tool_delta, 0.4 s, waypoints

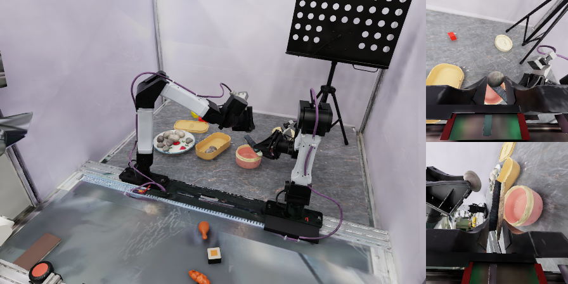R 194 713 1014, -80 18 58, 36 90 22, 32. L 157 646 1084, 53 37 76, 84 -28 -45, 42. Camera 817, 0 56 83, 100 0 0

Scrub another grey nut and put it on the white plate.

R500500500501500500468 L499501498500500500458
